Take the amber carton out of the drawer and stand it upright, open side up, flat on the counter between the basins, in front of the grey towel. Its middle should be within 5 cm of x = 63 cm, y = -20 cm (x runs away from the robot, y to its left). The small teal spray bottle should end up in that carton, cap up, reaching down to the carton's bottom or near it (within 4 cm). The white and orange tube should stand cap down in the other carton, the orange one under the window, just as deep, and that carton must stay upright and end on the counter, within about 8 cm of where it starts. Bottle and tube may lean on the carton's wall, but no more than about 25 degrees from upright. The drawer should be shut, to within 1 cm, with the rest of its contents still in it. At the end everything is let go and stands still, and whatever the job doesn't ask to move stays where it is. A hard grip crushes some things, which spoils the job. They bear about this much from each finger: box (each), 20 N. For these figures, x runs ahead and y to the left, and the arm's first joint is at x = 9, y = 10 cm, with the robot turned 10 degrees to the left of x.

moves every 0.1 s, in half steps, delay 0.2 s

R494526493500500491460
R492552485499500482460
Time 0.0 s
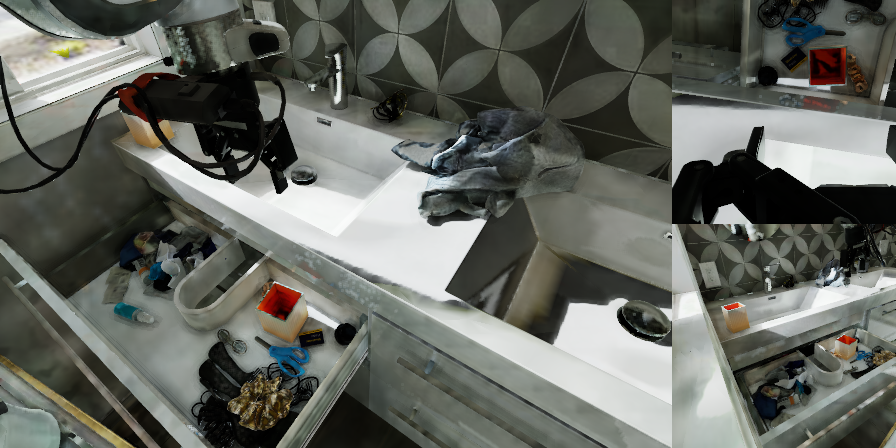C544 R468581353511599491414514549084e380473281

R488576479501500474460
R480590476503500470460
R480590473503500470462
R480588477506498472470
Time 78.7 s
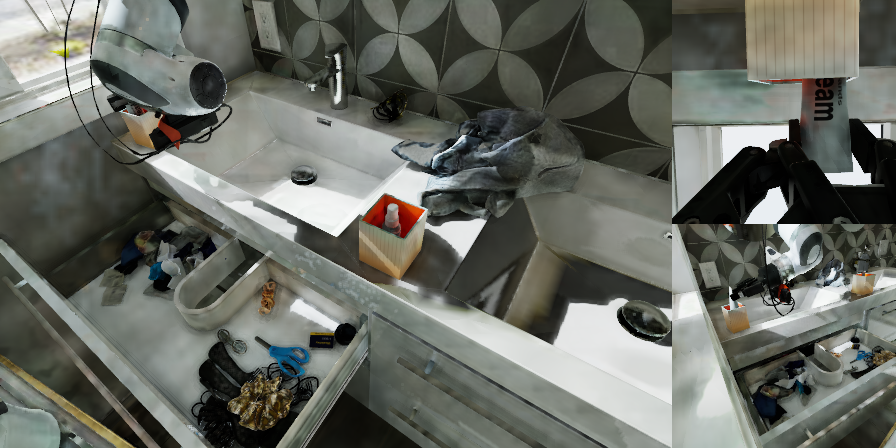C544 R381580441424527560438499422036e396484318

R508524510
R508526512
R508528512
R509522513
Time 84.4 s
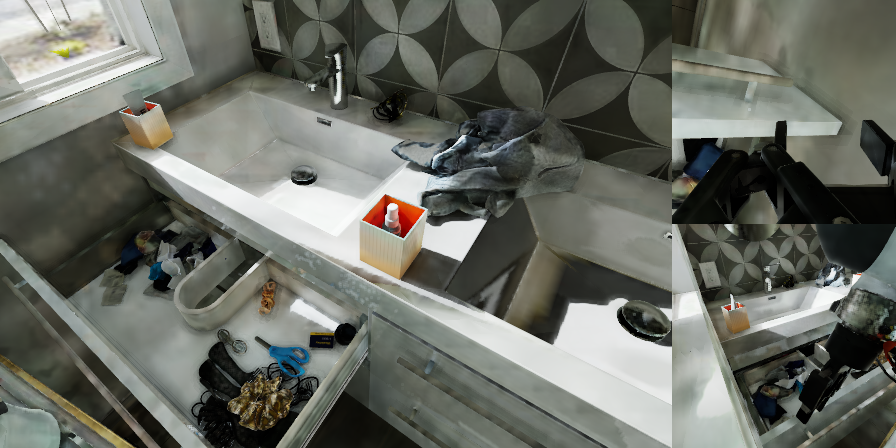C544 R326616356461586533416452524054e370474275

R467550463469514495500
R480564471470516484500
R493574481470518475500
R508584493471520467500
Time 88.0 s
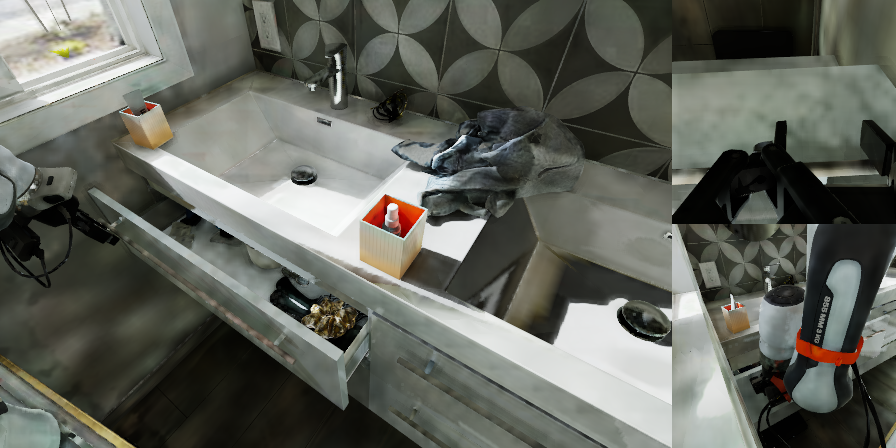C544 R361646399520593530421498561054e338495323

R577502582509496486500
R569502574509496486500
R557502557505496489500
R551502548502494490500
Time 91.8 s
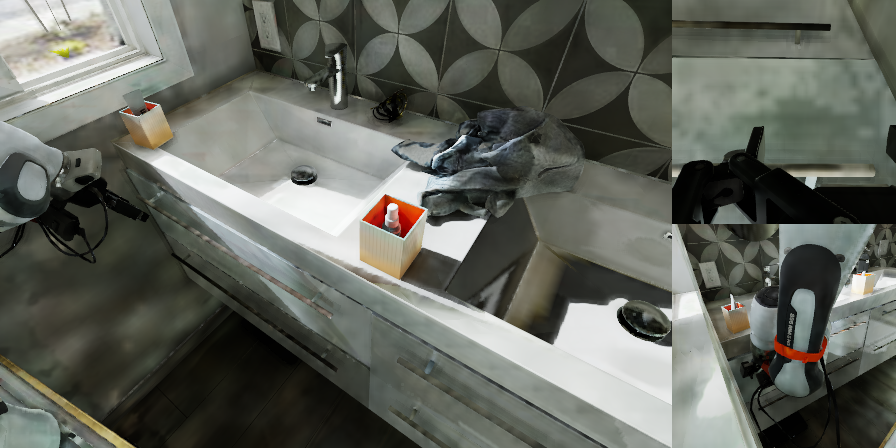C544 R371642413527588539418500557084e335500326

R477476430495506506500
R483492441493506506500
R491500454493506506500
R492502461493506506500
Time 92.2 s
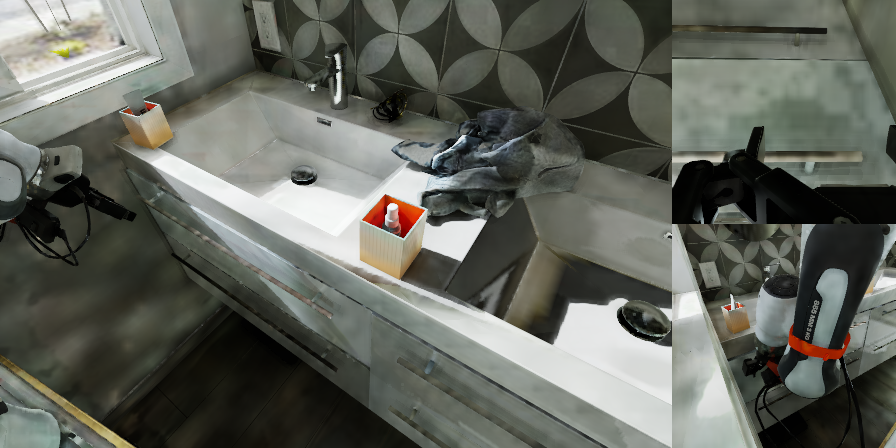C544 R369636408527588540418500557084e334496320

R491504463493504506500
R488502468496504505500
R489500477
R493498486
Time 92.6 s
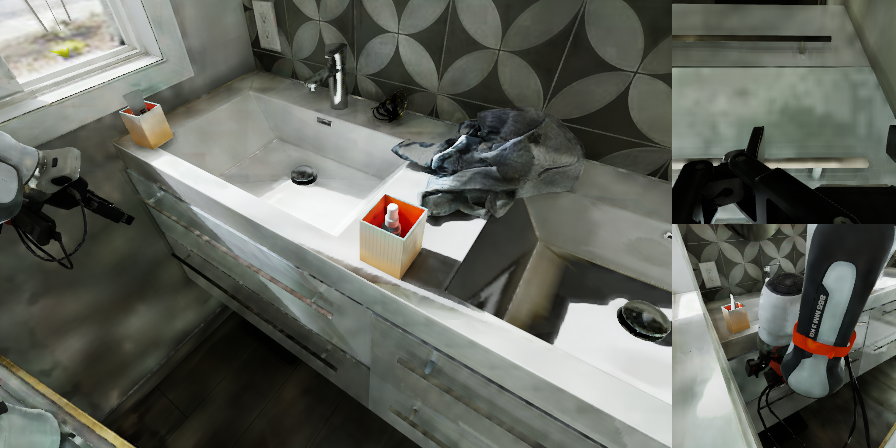C544 R368637404527589537419500559084e334495318

R497500497
hold
R504500506
R504500506
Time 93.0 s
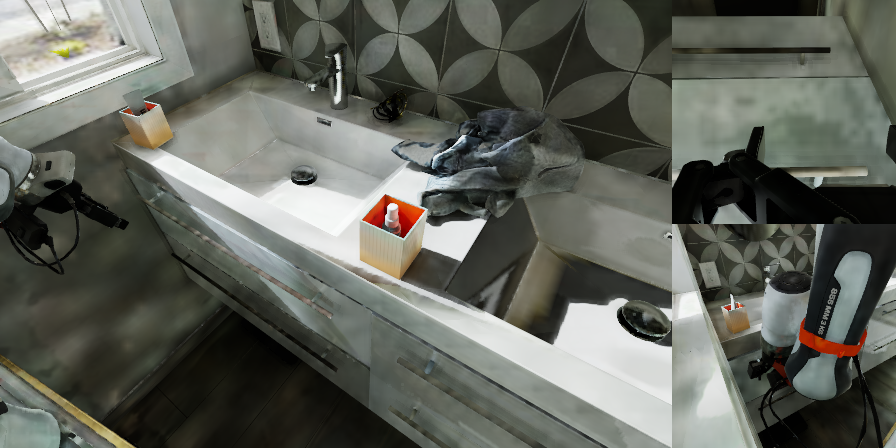C544 R367637402526589537419499559084e335493316

R504502506
R502502505
R502502505
R502502505
R502502505
R502502505
R500502504
R500502504
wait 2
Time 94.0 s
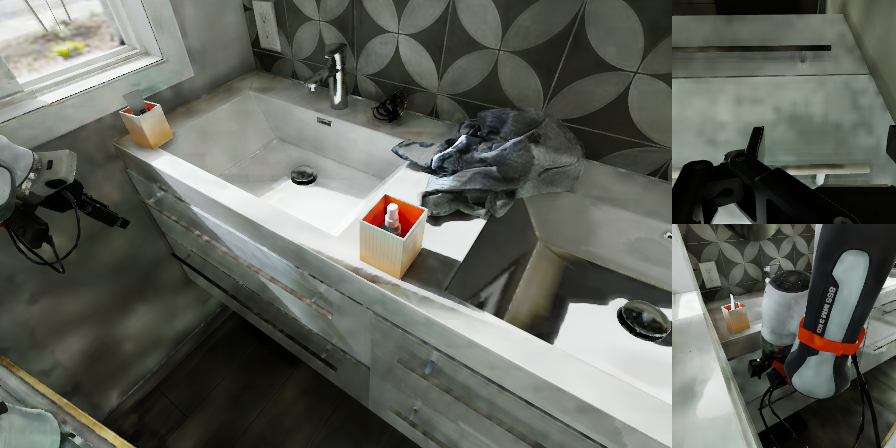C544 R368636403526589537420499560084e335494317

hold
hold
hold
hold
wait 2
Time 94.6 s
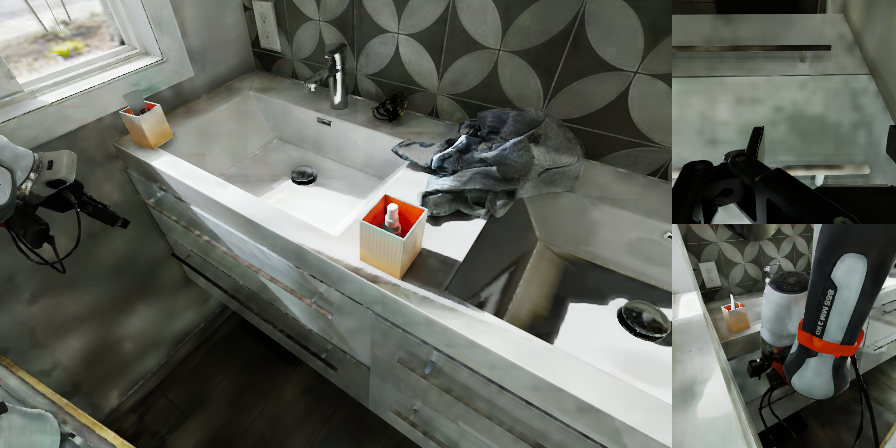C544 R368637403526589537419500559084e335494317

hold
hold
hold
hold
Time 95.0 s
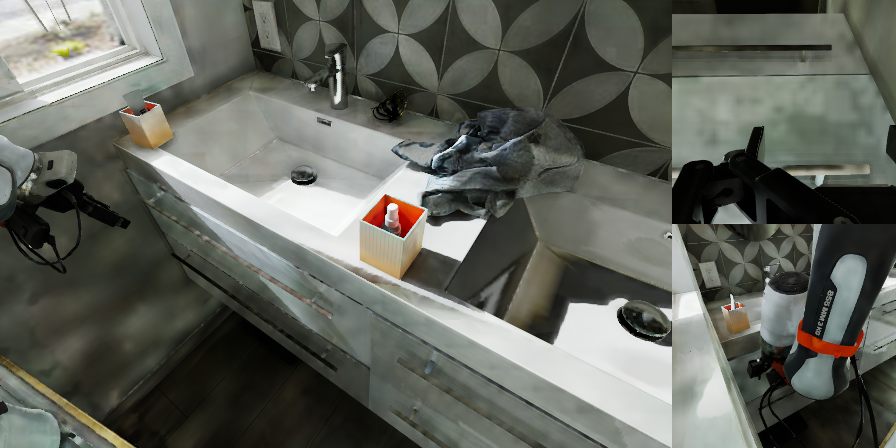C544 R368637403527589537419500559084e335494317

hold
hold
hold
hold
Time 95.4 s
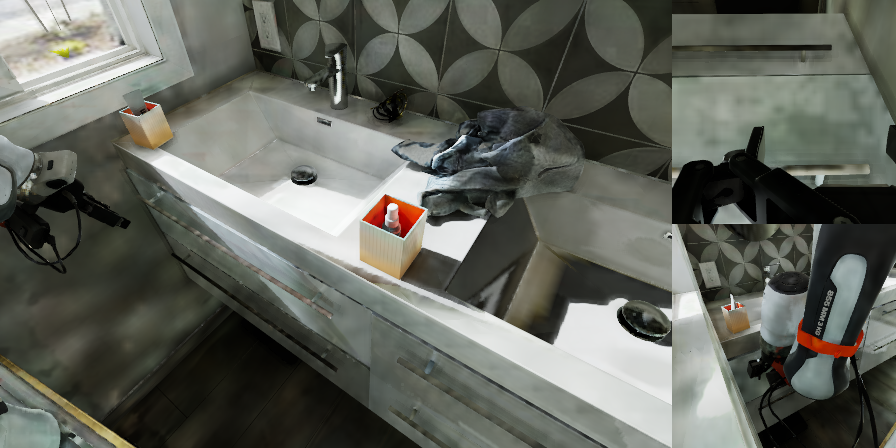C544 R368637403527589537420500559084e335494317

hold
hold
hold
hold
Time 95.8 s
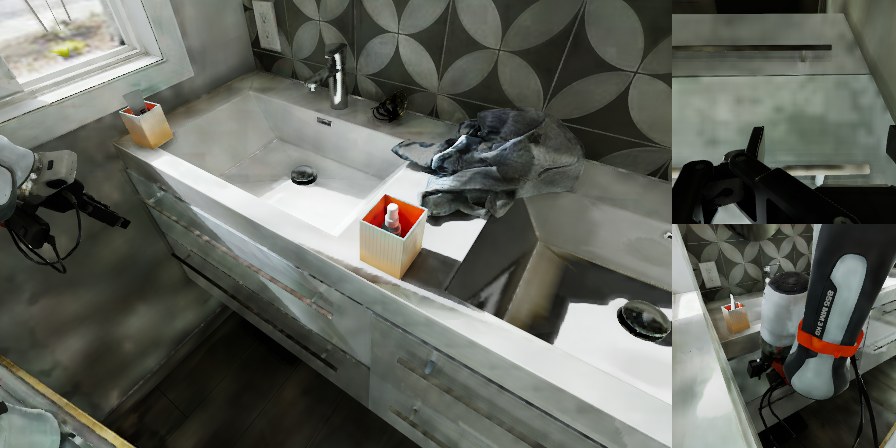C544 R368637403527589537419500559084e335494317

done
